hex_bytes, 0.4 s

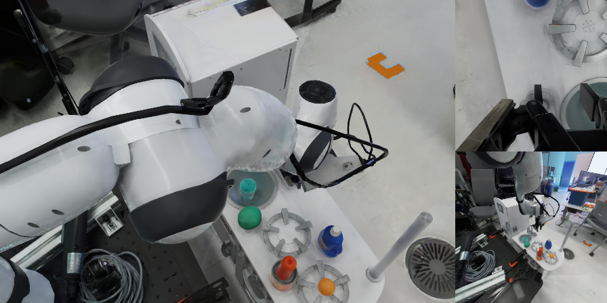R 199 961 523, 9 100 -1, -94 8 -34, 43. Camera 1133, 0 84 54, 100 0 0

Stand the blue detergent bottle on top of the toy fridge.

AD07518497C3893799395
